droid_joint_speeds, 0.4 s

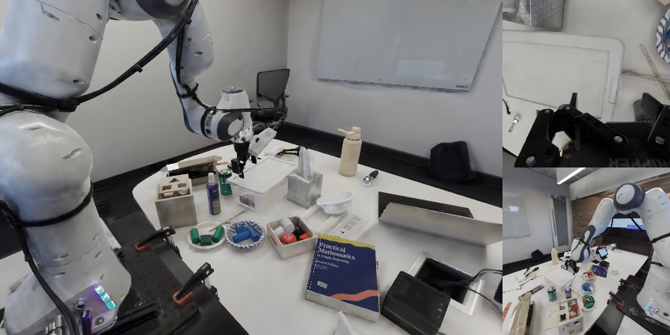R joints 10 31 5 -126 4 173 -93, 600 154 201, 26 11 -96, -94 -18 -28, 88. Camera 3 -486 658, 62 64 -45, 71 -70 -3

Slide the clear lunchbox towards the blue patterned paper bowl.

[0.08, 0.19, 0.03, 0.03, 0.09, 0.25, -0.35, 0.00]
